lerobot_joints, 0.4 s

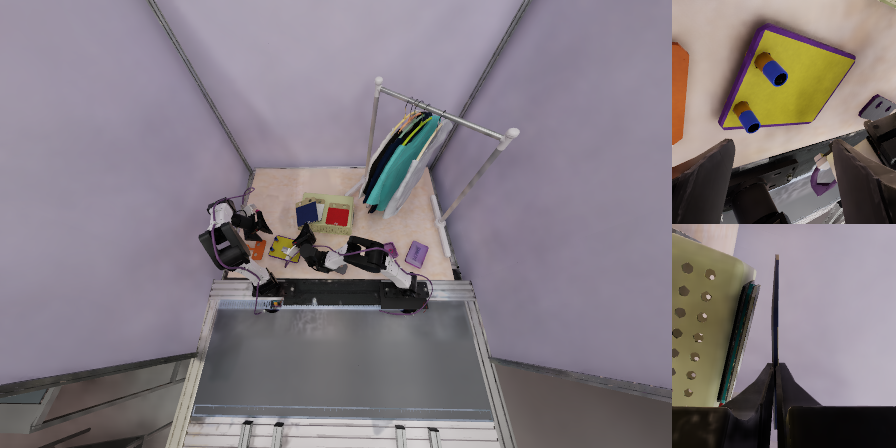R joints 75 131 70 53 49 -100, 278 162 118, 89 44 -10, -2 27 96, 4. L joints 31 95 69 -71 29 15, 236 359 109, 15 -48 -86, 27 -82 50, 69. Camera -164 -15 962, 47 3 -88, 1 -100 -3
{"right_j1.pos": 75.2, "right_j2.pos": 131.3, "right_j3.pos": 70.2, "right_j4.pos": 53.3, "right_j5.pos": 48.9, "right_j6.pos": -99.6, "right_grip.pos": 4, "left_j1.pos": 30.8, "left_j2.pos": 95.4, "left_j3.pos": 69.2, "left_j4.pos": -71.4, "left_j5.pos": 29.3, "left_j6.pos": 14.5, "left_grip.pos": 75}

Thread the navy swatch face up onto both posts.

{"right_j1.pos": 72.8, "right_j2.pos": 115.3, "right_j3.pos": 56.0, "right_j4.pos": 42.2, "right_j5.pos": 9.8, "right_j6.pos": -100.8, "right_grip.pos": 0, "left_j1.pos": 30.8, "left_j2.pos": 95.4, "left_j3.pos": 69.2, "left_j4.pos": -71.4, "left_j5.pos": 29.3, "left_j6.pos": 14.5, "left_grip.pos": 76}
